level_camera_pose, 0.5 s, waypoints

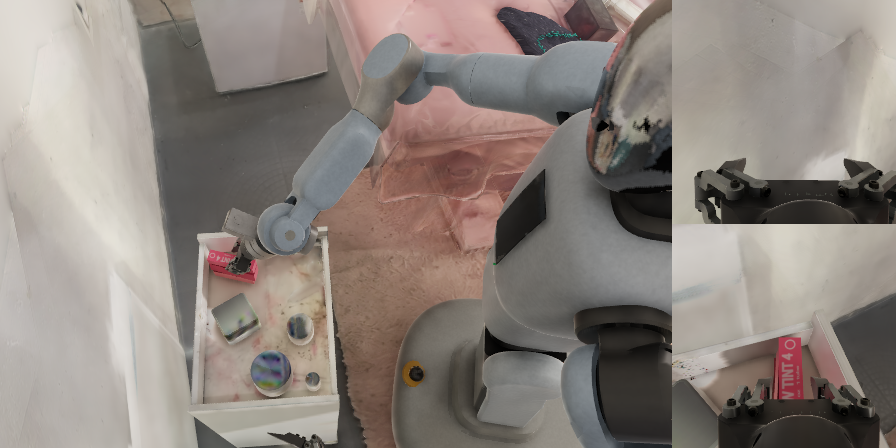R -238 1149 518, -48 86 17, 24 -6 97, 42. L -117 825 58, -88 29 38, 40 -1 92, 103. Camera 1224, 0 88 47, 100 0 0
R440787379452586517524494597042 L471706265412529538540499592103

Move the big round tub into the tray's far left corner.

R444783378452586517524494597042
